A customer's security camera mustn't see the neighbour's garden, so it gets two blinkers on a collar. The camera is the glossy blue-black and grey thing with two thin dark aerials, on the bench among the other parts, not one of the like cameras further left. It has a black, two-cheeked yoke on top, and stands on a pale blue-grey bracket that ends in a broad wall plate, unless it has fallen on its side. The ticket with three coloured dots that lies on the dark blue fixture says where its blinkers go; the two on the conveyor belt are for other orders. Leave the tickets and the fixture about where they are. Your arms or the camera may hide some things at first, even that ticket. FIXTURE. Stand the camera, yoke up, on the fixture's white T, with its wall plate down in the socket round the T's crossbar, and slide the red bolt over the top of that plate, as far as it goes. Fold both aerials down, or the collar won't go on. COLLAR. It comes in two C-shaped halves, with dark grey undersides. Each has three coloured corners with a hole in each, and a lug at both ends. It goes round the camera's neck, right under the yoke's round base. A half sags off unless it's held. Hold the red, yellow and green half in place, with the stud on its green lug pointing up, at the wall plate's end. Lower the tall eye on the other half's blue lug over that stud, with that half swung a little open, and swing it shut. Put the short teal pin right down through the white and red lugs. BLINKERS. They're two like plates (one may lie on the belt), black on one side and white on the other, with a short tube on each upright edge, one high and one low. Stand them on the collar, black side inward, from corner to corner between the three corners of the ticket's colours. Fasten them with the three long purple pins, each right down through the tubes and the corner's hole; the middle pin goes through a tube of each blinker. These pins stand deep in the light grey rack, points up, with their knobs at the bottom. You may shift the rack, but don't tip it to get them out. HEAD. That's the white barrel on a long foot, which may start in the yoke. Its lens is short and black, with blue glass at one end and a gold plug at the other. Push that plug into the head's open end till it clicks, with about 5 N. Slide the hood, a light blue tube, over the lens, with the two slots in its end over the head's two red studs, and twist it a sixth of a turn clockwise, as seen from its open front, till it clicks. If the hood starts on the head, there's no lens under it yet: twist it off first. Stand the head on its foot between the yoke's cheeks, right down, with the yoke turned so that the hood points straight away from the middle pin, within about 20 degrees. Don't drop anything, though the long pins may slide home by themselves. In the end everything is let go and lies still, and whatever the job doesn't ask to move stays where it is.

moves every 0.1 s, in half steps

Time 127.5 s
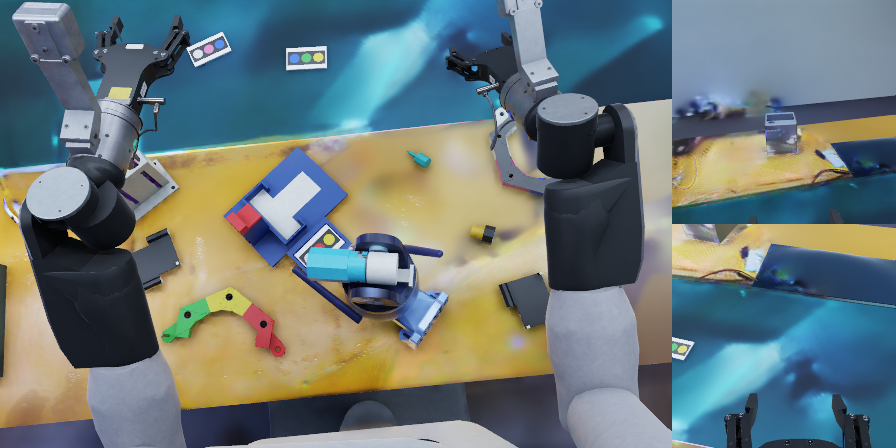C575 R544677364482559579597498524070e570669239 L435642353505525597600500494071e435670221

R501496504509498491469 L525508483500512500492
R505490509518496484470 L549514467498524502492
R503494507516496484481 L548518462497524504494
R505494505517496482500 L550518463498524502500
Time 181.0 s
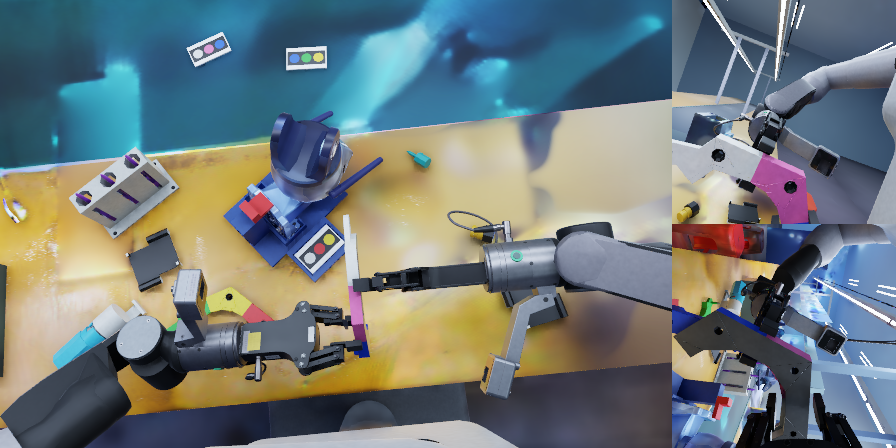C575 R499659273401507492494400492034e622608248 L500669260599491509505461408027e385635203

hold
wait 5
R530498502500500500515 L480502499
R560496507500500500515 L462504497
R545498510500504498509 L472506498
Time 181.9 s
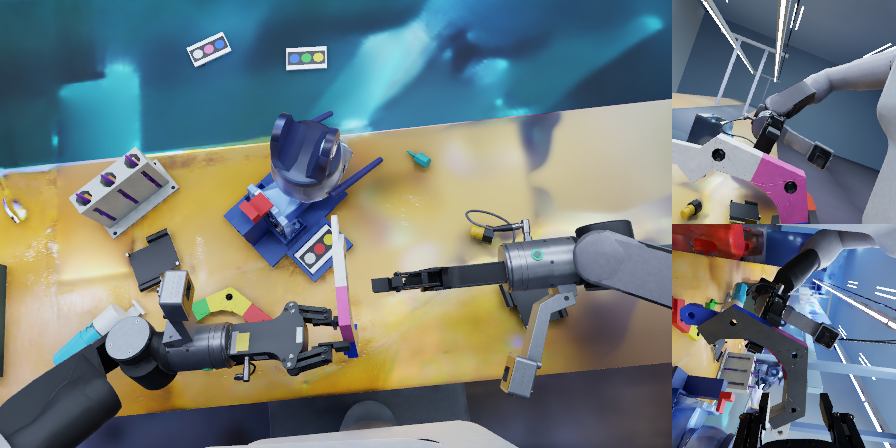C575 R506659273401507491494401492048e624606244 L496669260599490509505461408027e384632203

R545500510486512496500 L495518505496498516490
R560500507474516496500 L508528513494496529490
R544502506482512497500 L505514511497498520490
R544502506482514497500 L508510511497500520490
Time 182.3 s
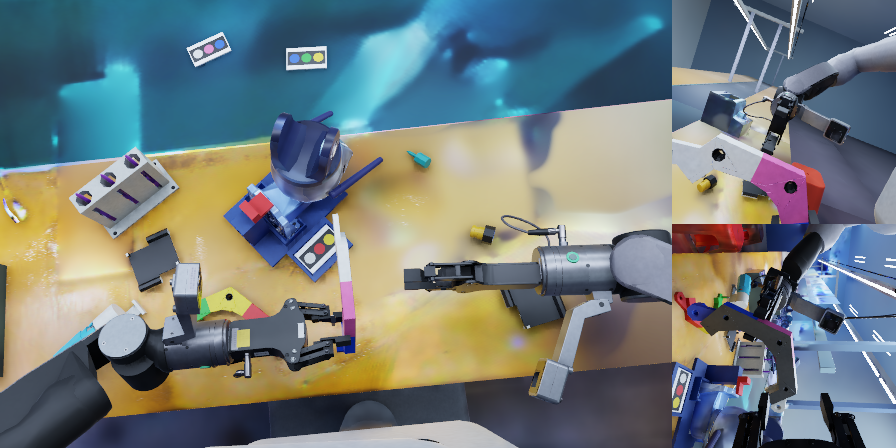C575 R515660275400508499492401506048e627603234 L496674262599506511513459410027e382629203

R556502506472518496500 L516526518493498531490
R568506508469522493500 L519524521495496534490
R568504508468522495500 L519522521495496534490
R568502508468522495500 L520524519495498534490
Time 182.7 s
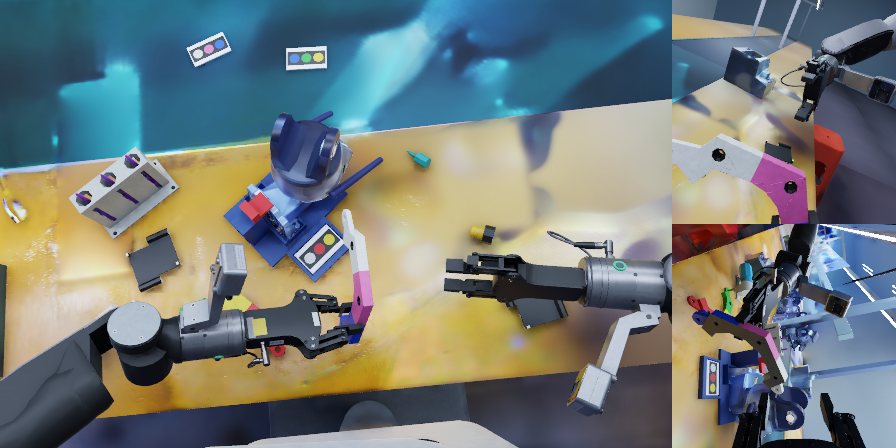C575 R528661276402513511491405530048e629600221 L499681266594532513526458413027e382629206

R568504508469522493500 L519522521495498534490
R569504510469524493500 L521522521495496534490
R570506508468524495500 L523520522495498534490
R570506506468522495500e493460465 L523520520495498534490
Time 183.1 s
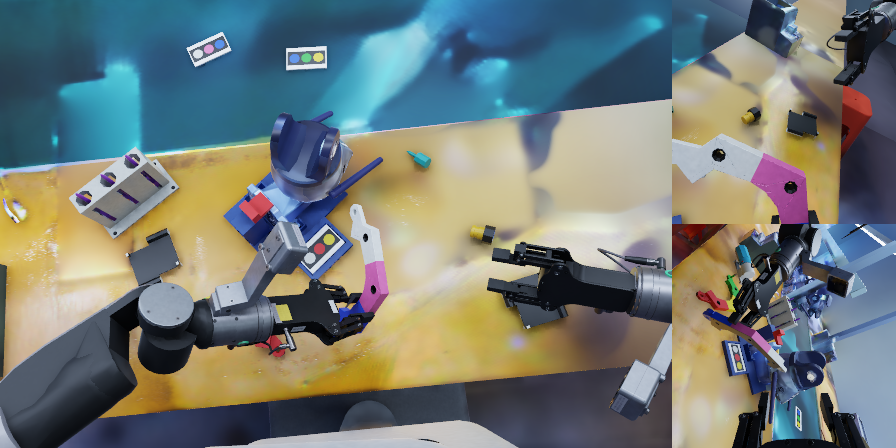C575 R542662278405521523494415553048e628595209 L502688270581557513540463416027e386636212

R570506506469522493500e492454475 L523518522495498532490
R568510502467520491500 L525520520493498531490
R568510502467520493500 L525522522495498534490e567570554
R540506502480512497500 L525522522495498534490
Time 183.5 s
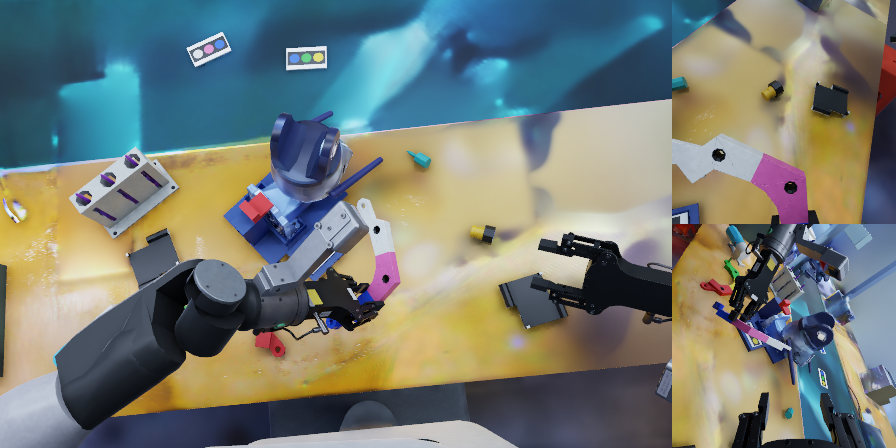C575 R555663279410531531500429571048e627587205 L505695274562577511551471419027e397648222

R514504498494504497500 L527522522493496531490
L527522524493496531490
L521526525497498536490e549480622
L516528529499500538490
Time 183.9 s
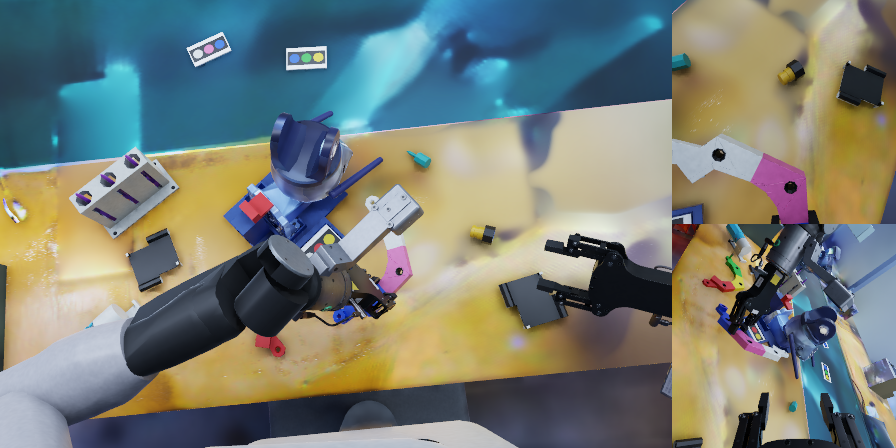C575 R556663279411532531500430572048e626586205 L509701277541591508560479423027e409651240

L518528529497500538490
L514516518499500522490e540468576
L512512518499500518490e530452575
L503518519497498524490
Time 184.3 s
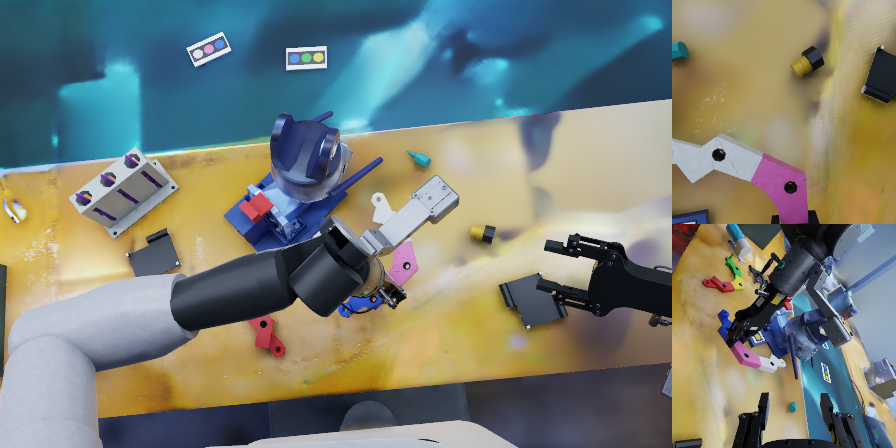C575 R556663279411532531500430572048e626586205 L511705280524597505565487425027e419646255

Re501492510 L509516522499500524490
Re501492510 L506510513500500514490e529458549
R498502498 L505508511501500510490e522454546
L500508514500500514490
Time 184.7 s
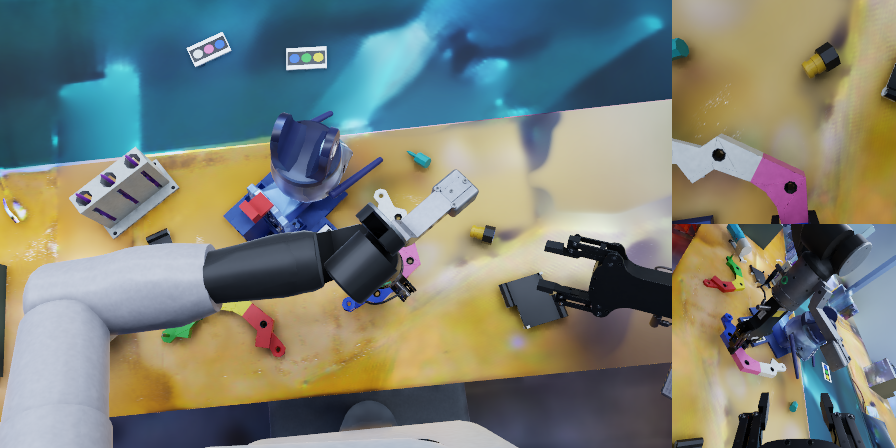C575 R556663279411532531500430572048e626585205 L513707282514599503566493425027e426639265

L504510513500500516490
L505510511500500514490e539458538
L505510511498500514490e537450538
L500506516502500512490
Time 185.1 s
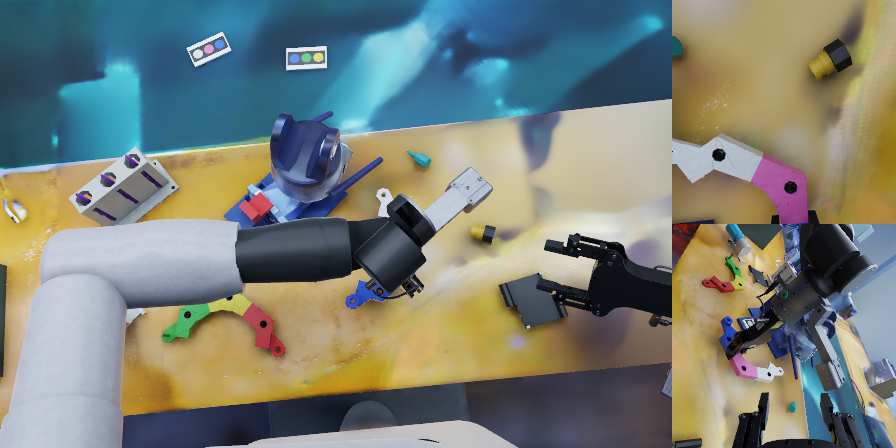C575 R556663279411532531500430572048e626585206 L514709284504600501567498426027e433632271

L501504510503500507490
Le505486509
Le501486506
L497498504
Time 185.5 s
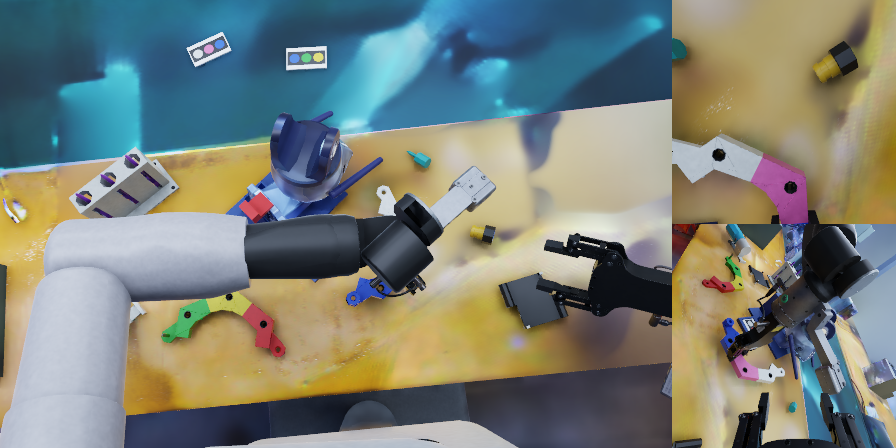C575 R556663279411532531500430572048e626585206 L514710284503600502567500426027e435630273

hold
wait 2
L500508500
L500514500
L501518496e505480511
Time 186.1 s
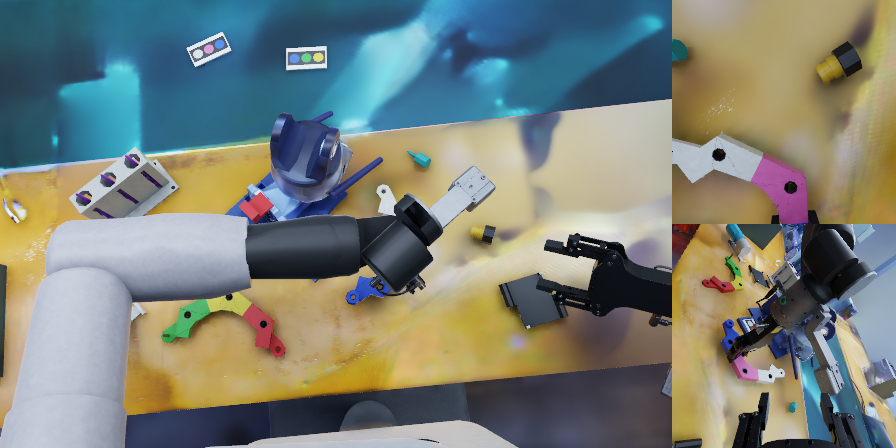C575 R556663279411532531500430572048e626585206 L514711284503600502567500426027e435630273

L501518496e506470515
L497508508
L497508504
L500512500
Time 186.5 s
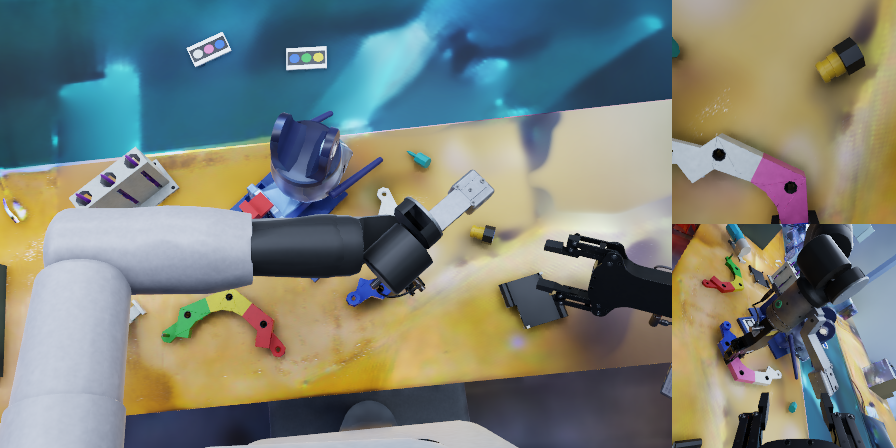C575 R556663279411532531500430572048e626585206 L514713285502600503567500426027e436627275

L500510498e503486507
L501506496e503482507
L497500504
hold
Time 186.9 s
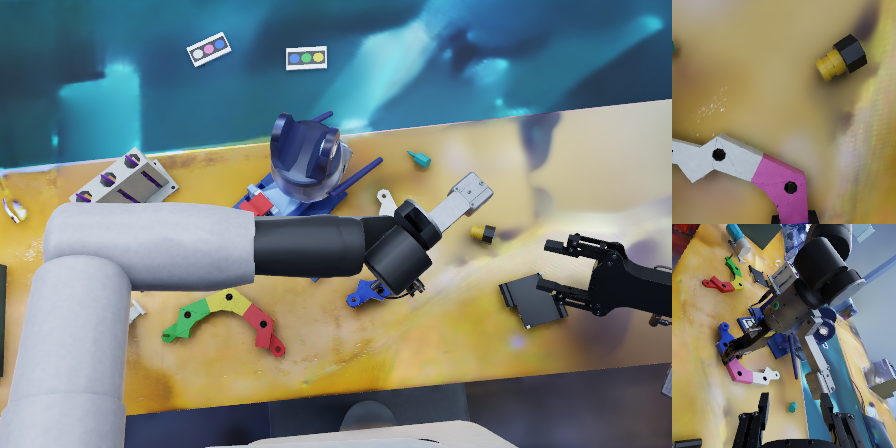C575 R556663279411532531500430572048e626585206 L514715284502600502567500426027e437625275

hold
L500500502500498498514
L500500502500498500514
L500500500500500500512
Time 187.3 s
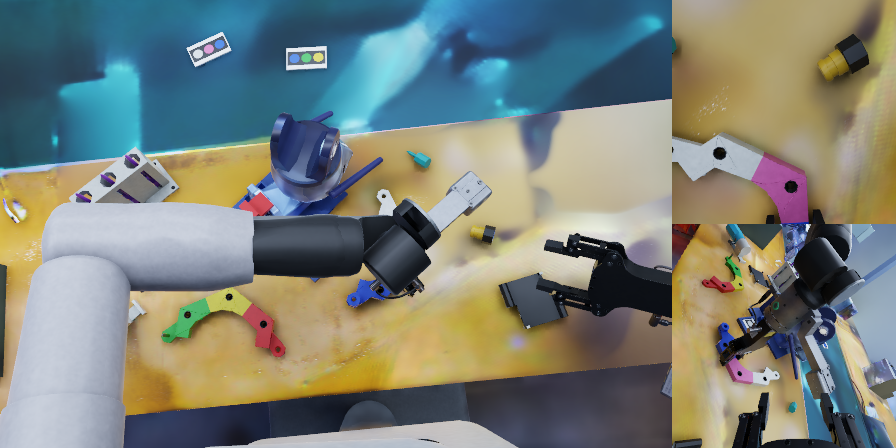C575 R556663279411532531500430572048e626585206 L514715284503600502568500426038e437625275

hold
hold
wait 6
R479508519494504497500 L500482500
R458518538489510494500 L498462500
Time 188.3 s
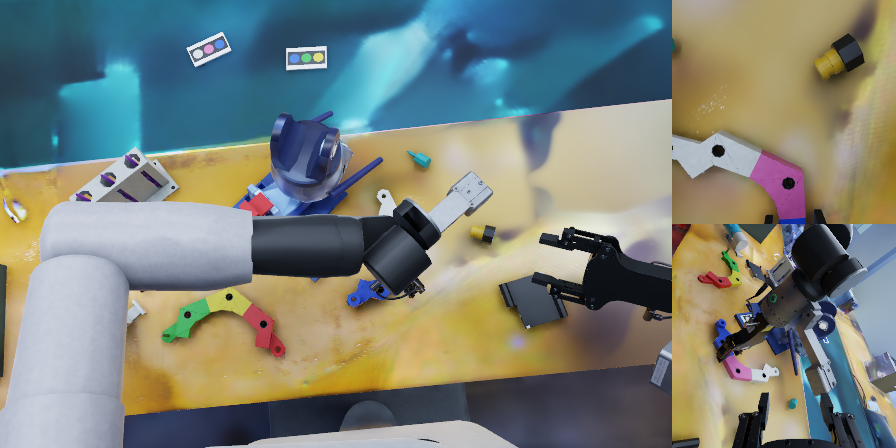C575 R553665283412535534502432574048e627585207 L514713283503600501567499426040e436624276

R445518543487510494500 L499452504
R462512525490506497500 L499466506
R462510525490506497500 L475476503503504494500e465464503
R456520538487512492500 L450476497505506491500e430462494
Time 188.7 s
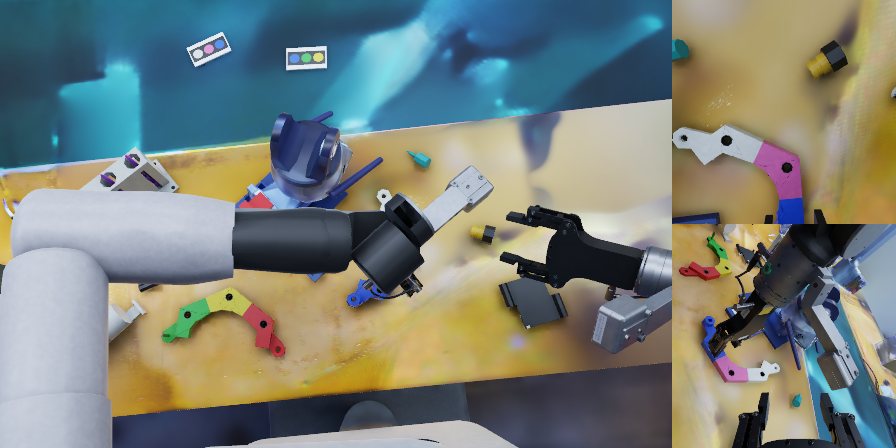C575 R545668290417542537505439579048e628588213 L511706283506600503566498425040e432619276

R443516542487510494500 L432474498507506491500
R458508526490506497500 L454482495505504495500
R456510524491508495500 L452486493505504495500
R449518531487512492500 L443482492506508489500
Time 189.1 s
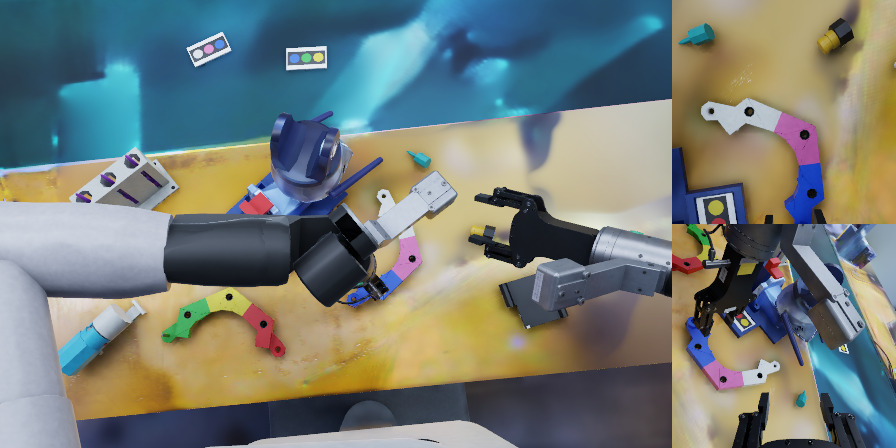C575 R537673297423550540509446584048e629594219 L501702282512599507562498422040e417615272

R435516533485512494500 L427480489506508489500
R454508522490506497500 L451486493503504492500
R451506515492506497500 L453488491503504492500
R447518521487514492500 L441484491506506489500e426476441
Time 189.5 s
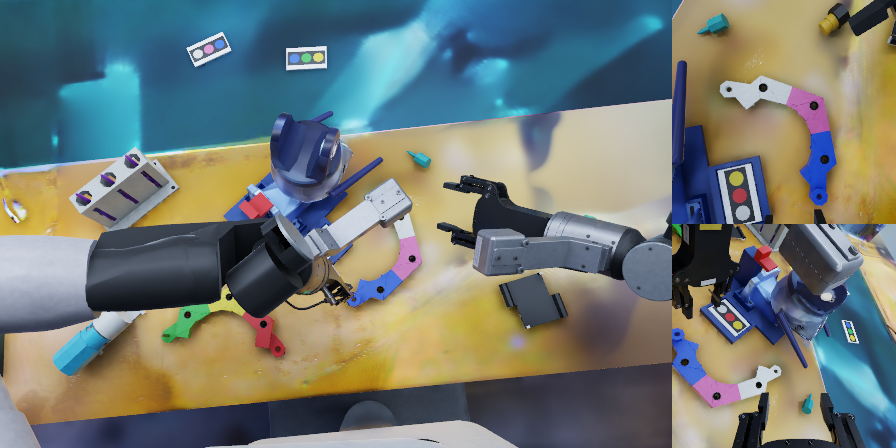C575 R527677302430558541514454588048e628601228 L490699281520597510557496418040e401613262

R429516518485512494500 L427482488506506489500e416470423
R450506513490506499500 L451488493505504495500
R452508507490506497500 L451488491503504494500
R448520509487514492500 L441484489505508491500
